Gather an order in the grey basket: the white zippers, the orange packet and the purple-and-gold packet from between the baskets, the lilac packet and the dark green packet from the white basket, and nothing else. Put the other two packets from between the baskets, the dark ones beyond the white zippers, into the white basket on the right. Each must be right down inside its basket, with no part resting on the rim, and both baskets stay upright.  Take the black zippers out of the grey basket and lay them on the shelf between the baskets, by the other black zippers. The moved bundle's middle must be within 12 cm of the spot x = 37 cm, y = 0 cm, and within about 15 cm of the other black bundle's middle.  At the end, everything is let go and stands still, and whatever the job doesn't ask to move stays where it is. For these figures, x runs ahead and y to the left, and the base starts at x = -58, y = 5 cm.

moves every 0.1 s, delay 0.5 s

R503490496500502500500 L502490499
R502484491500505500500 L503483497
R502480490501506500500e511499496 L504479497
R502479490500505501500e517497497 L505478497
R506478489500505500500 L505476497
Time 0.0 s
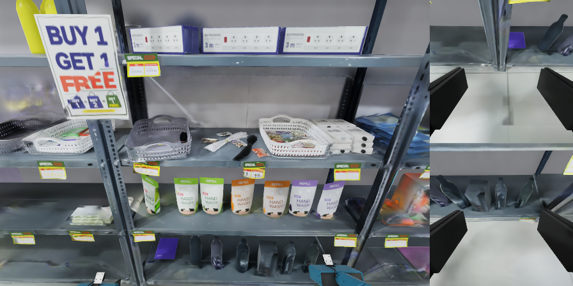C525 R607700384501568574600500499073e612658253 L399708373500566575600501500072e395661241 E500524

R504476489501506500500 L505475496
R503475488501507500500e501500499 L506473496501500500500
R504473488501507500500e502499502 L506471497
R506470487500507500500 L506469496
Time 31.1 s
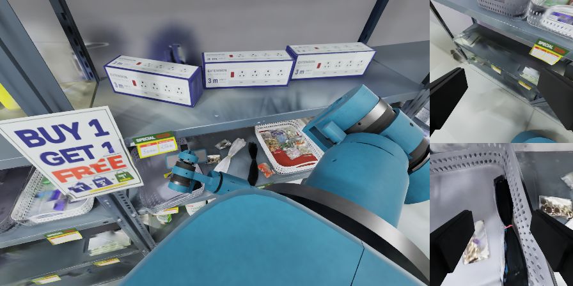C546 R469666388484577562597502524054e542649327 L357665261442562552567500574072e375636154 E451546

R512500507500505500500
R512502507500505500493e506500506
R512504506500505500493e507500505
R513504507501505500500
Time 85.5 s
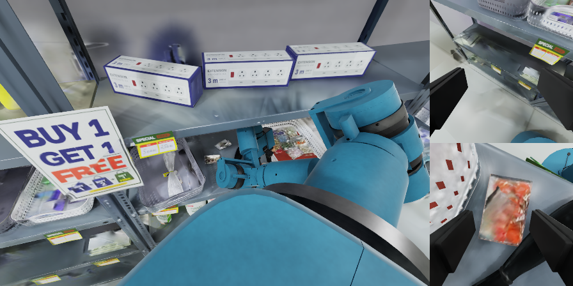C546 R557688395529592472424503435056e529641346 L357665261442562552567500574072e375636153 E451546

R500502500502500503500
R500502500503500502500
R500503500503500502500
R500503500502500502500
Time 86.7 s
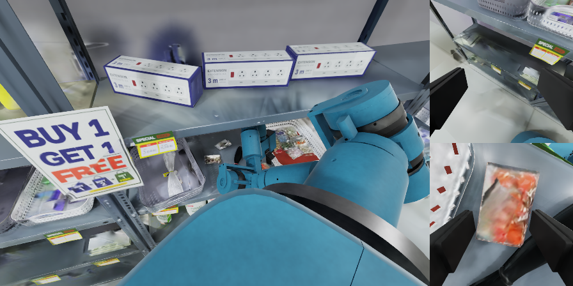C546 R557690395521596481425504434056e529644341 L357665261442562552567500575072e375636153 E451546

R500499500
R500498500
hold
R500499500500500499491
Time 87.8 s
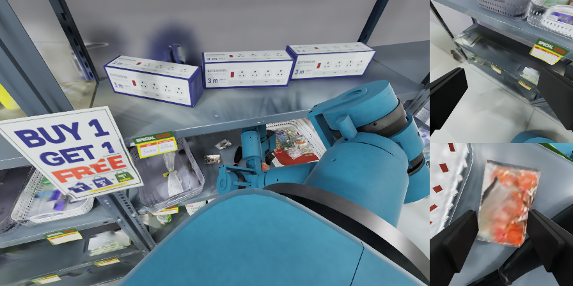C546 R557690395521596482425504434049e529644341 L357665261442562552567500575072e375636153 E451546

R500500500
R500500500
R500500500
R500499500
hold
R500499500500500500474
R500499500500500500474
R499497500499500498476
R498494499497500495477
R497490498495499492478
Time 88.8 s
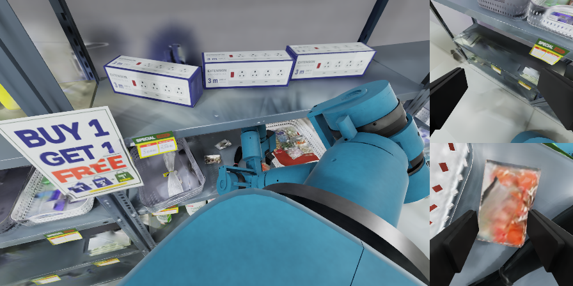C546 R557691395522596482425505434048e529644340 L357665261442562552567500575072e375636153 E451546

R495487498494499490478
R492484499493497487490
R490481499492495485490
R489481500493492486490
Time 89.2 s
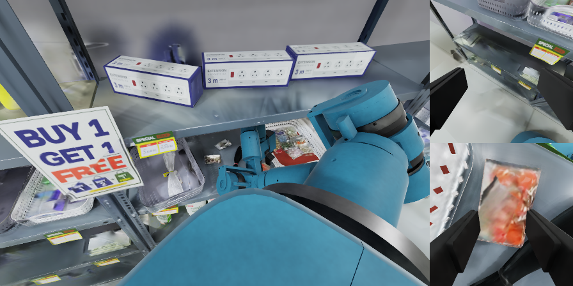C546 R557690395525595480425506434045e528643341 L357665261442562552567500574072e375636153 E451546

R488481501493490486490
R487483501494487488490
R486484503496485490490
R486487503497484491490
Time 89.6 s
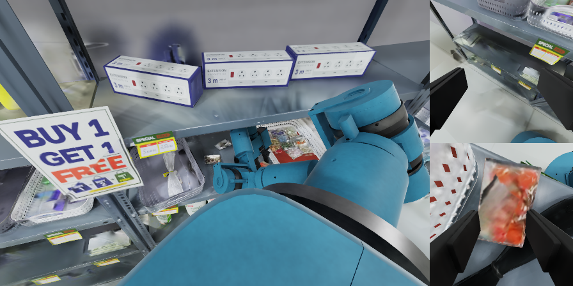C546 R554684394543586471429512430045e525641344 L357665261442562552567500574072e375636153 E451546

R486488503498483493490
R492493501499490496490
R498498500
hold
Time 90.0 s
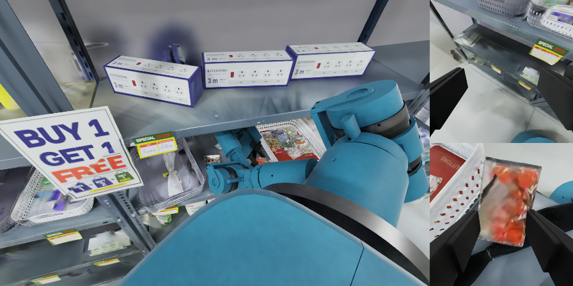C546 R549676395562574474446517418045e521638345 L357665261442562552567500574072e375636153 E451546

hold
hold
R495497502499493499490
R490494504499485497490
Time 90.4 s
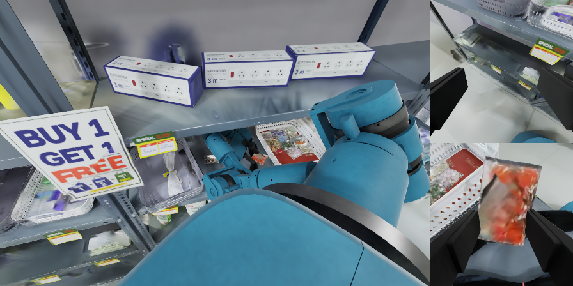C546 R544673395570569483460518410045e519638341 L357665261442562552567500575072e375636153 E451546

R489493504499482497490
R489494504499482498490
R488495504499482498490
R488496504499481499490
R489497504499481500490e515510487
R490497504499482500490e518510490
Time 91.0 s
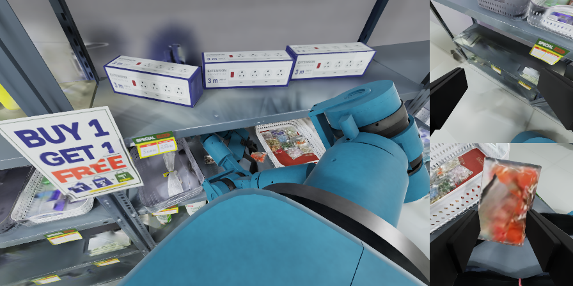C546 R542671397574567495477518404045e520640338 L357665261442562552567500575072e375636153 E451546

R490497505500482499490
R489497503499482500490
R488497502498481500490
R488497502499481500490e520508493
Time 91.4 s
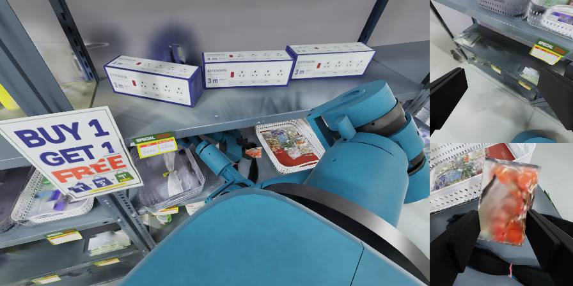C546 R537670399574566512501517401045e522642332 L357665261442562552567500575072e375636153 E451546

R487498501499482500490e522508496
R488497501499482499490
R487497500499483499490
R487497499499484499490
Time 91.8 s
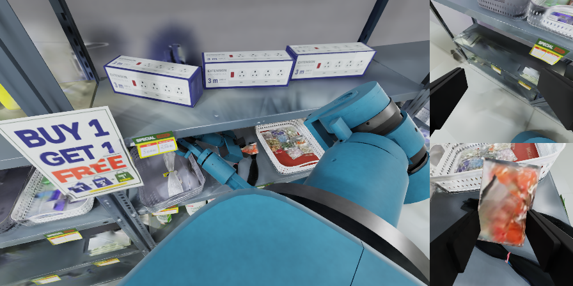C546 R533668401569566531528515405045e528646327 L357665261442562552567500574072e375636153 E451546

R487497498499485500490
R487497497499485500490e518504501
R487497496499486499490e518503504
R488497496500487499490
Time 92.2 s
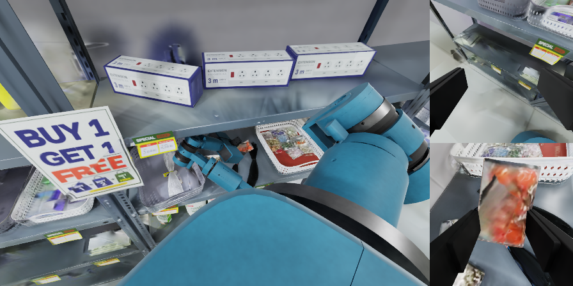C546 R527667401558567547553513416045e535649324 L357665261442562552567500574072e375636153 E451546

R488498496499488499490
R488498495499489499490
R487497495500489499490
R488497494499489499490e511501504
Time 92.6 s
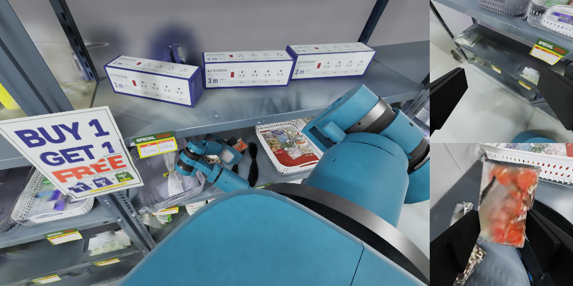C546 R520666400545567559573512432045e541651321 L357665261442562552567500574072e375636153 E451546

R488498493499491499490e510500505
R488497494500492499490
R488497493500491500490
R489498493500491500490
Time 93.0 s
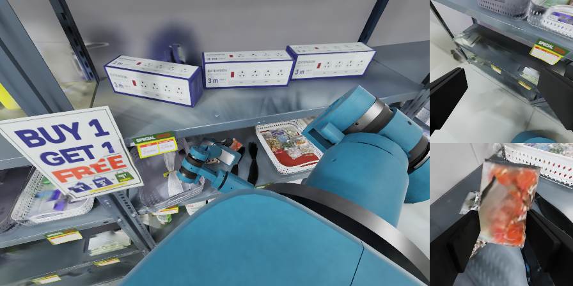C546 R515665398534567566583510446045e546652321 L357665261442562552567500574072e375636153 E451546

R489498493500493499490
R489498492499494499490
R488498492499493499490
R489498493500493499490e504500504
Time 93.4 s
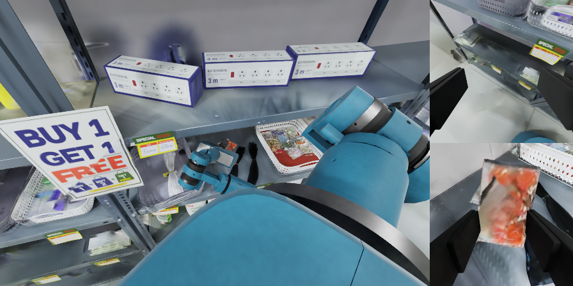C546 R509664396526567569590509458045e548652321 L357665261442562552567500574072e375636153 E451546

R489498492500494500490e504499505
R489497492500494500490
R489498491500494499490
R489498491500495499490
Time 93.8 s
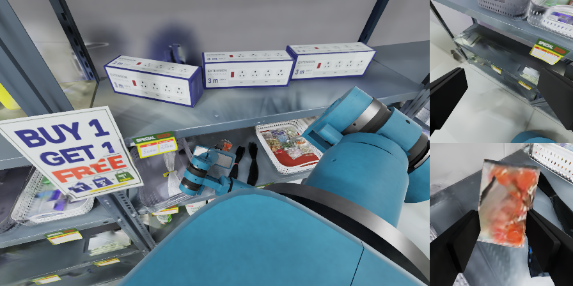C546 R505663393520567571594507467045e550652320 L357665261442562552567500574072e375636153 E451546

R489498491500495500490
R489498491500495500490
R490499491499496499490
R489499491499496499490
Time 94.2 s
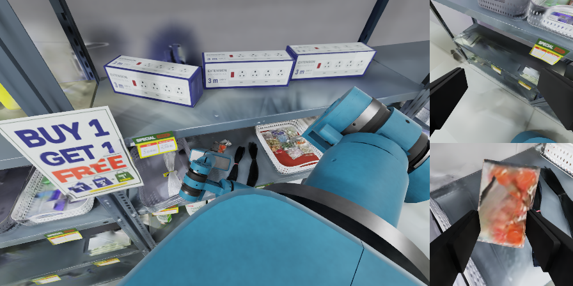C546 R500662389513567573597507476045e550652320 L357665261442562552567500574072e375636153 E451546

R489499491499495499490e499499504
R489499491499494500490e500499505
R489499492500494500490
R490500491500495499490
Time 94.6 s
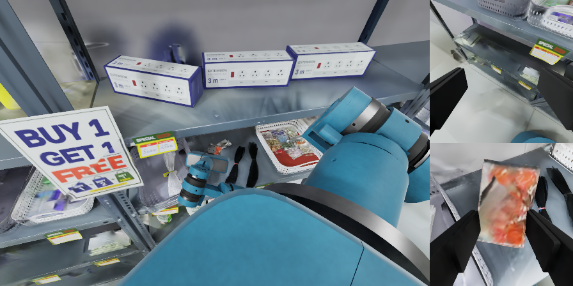C546 R496662386509568573598506482045e550652320 L357665261442562552567500574072e375636153 E451546

R489500491499495499490
R488501491498494500490
R489502491498494500490
R489502491498494499490
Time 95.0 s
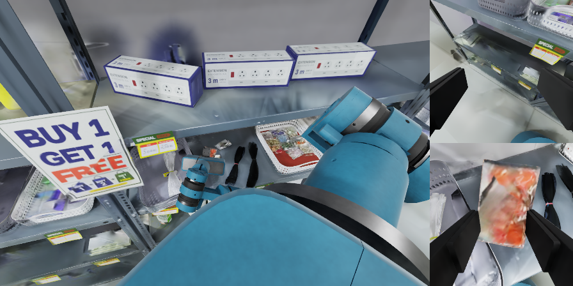C546 R490661382503569573599506491045e548652320 L357665261442562552567500574072e375636153 E451546

R489503492497493499490e499499506
R489504492496492499490e500499508
R489504493497492499490
R489504493497493499490
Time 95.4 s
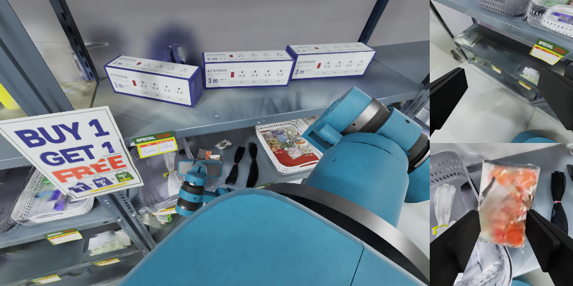C546 R486662378498570571600504499045e548652320 L357665261442562552567500574072e375636153 E451546

R490506494496493498490
R490507495495492498490
R490508495494491498490
R491510496494491498490
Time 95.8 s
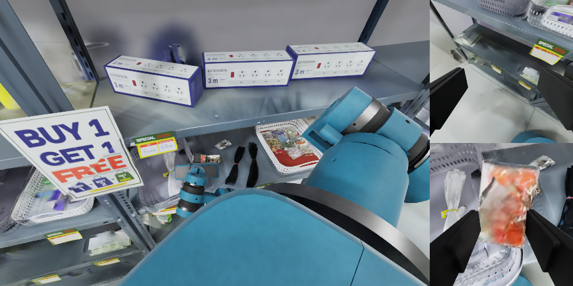C546 R481664374491574567599503510044e548652320 L357665261442562552567500574072e375636153 E451546

R493511498494492498490
R493510498494492497490
R494511499494492497490
R495512500493492497490
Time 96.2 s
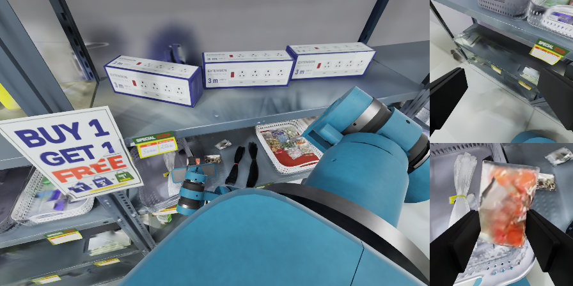C546 R477667372486578561598502520044e547651321 L357665261442562552567500574072e375636153 E451546

R496513501493492496490
R496513502494492496490
R497513503494493496490
R498513503493494496490
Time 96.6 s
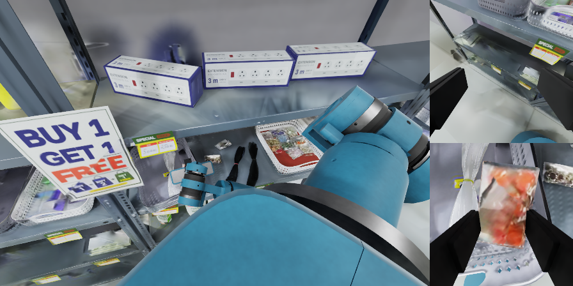C546 R473672370481585550594501534044e547651325 L357665261442562552567500574072e375636153 E451546

R499512504494494496490
R499512505494493496490
R499509503495495497490
R500503502499499499517
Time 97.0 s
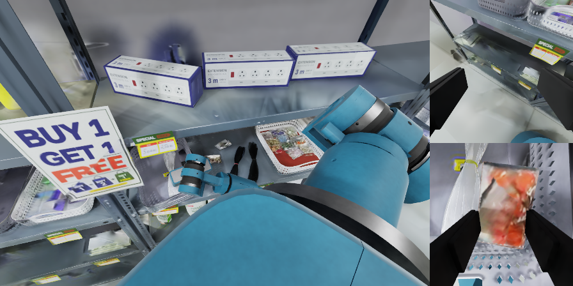C546 R471678371481590539589499545044e547650329 L357665261442562552567500574072e375636153 E451546

R500500501500500500517
R500500500500500500511
hold
hold
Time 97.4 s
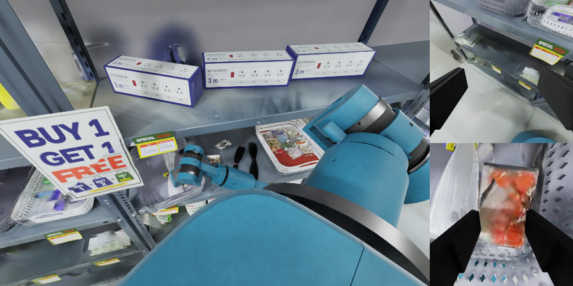C546 R470683372483594529585499553044e546649332 L357665261442562552567500574072e375636153 E451546

hold
R498491503503501501500
R496481506506502503500
R495472510510505506500
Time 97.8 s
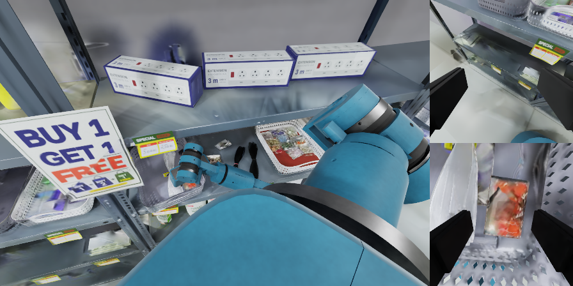C546 R470683372483594529585499553060e546649333 L357665261442562552567500574072e375636153 E451546

R496467513512509508500
R501473513512512507500
R505479513511514506500
R504490507505508503500
R501498501
